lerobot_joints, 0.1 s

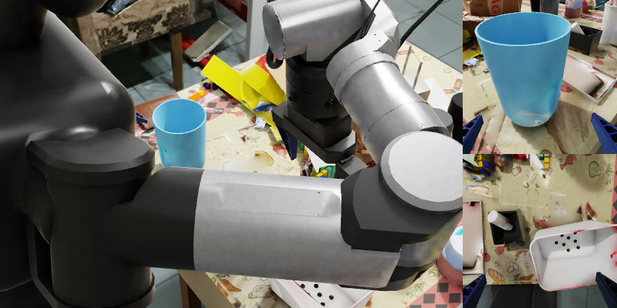R joints -83 -63 54 -116 -88 96 -17, 356 -157 237, 17 0 -98, -1 -100 -1, 103. L joints 28 70 -29 -109 19 -36 77, 244 223 90, 69 -69 -24, -71 -71 0, 103. Camera -103 -550 875, 42 56 -71, 80 -60 0
{"right_j1.pos": -82.8, "right_j2.pos": -63.1, "right_j3.pos": 54.2, "right_j4.pos": -115.9, "right_j5.pos": -88.2, "right_j6.pos": 95.6, "right_j7.pos": -17.2, "right_grip.pos": 100, "left_j1.pos": 27.9, "left_j2.pos": 69.8, "left_j3.pos": -28.9, "left_j4.pos": -108.7, "left_j5.pos": 18.8, "left_j6.pos": -36.0, "left_j7.pos": 77.0, "left_grip.pos": 100}

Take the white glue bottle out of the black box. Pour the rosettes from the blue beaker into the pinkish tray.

{"right_j1.pos": -83.0, "right_j2.pos": -63.2, "right_j3.pos": 54.4, "right_j4.pos": -115.9, "right_j5.pos": -88.3, "right_j6.pos": 95.5, "right_j7.pos": -17.2, "right_grip.pos": 99, "left_j1.pos": 27.8, "left_j2.pos": 69.8, "left_j3.pos": -28.9, "left_j4.pos": -108.7, "left_j5.pos": 18.8, "left_j6.pos": -36.0, "left_j7.pos": 77.0, "left_grip.pos": 100}
